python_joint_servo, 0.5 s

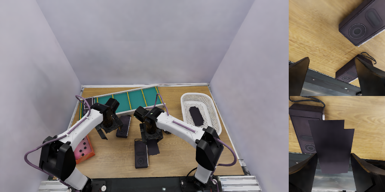R joints 47 103 87 -69 3 39, 209 -59 122, 7 2 -100, 13 -99 -1, 62. L joints -25 97 78 -66 -8 -60, 273 171 117, 12 10 -99, 58 -82 -1, 86. Camera -66 -8 887, 62 -3 -78, -5 -100 -1
right.servo_j([0.815, 1.800, 1.510, -1.212, 0.057, 0.685])
right.gripper.move(0.062)
left.servo_j([-0.436, 1.690, 1.357, -1.160, -0.138, -1.049])
left.gripper.move(0.086)

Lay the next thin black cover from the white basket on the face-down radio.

right.servo_j([1.061, 1.914, 1.528, -1.126, 0.163, 1.027])
right.gripper.move(0.049)
